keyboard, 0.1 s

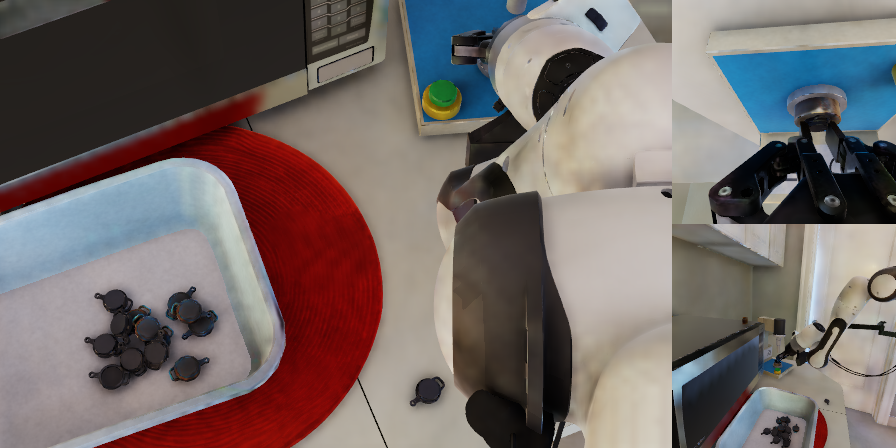R 177 893 689, 1 71 70, -100 1 0, 21. Camera 954, 0 88 47, 100 0 0

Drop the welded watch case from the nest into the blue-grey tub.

> a5 r7 s9 k2 e1 x10
